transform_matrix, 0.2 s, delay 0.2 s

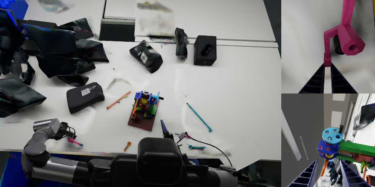R 307 -94 237, 93 30 23, 26 -5 -97, 50. L 240 568 32, -1 -2 -100, -94 34 0, 15. Camera 55 48 1298, 38 0 -93, 4 -100 2
right matrix: 0.276 0.256 0.926 0.307 -0.953 -0.054 0.299 -0.094 0.127 -0.965 0.229 0.237; gripper: 0.050
left matrix: -0.342 -0.940 -0.013 0.240 -0.940 0.342 -0.022 0.568 0.025 0.004 -1.000 0.032; gripper: 0.015

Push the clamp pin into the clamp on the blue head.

right matrix: 0.381 0.387 0.840 0.295 -0.844 -0.224 0.487 -0.122 0.376 -0.895 0.241 0.204; gripper: 0.051
left matrix: -0.344 -0.939 -0.007 0.254 -0.939 0.344 -0.024 0.568 0.024 -0.002 -1.000 0.051; gripper: 0.000
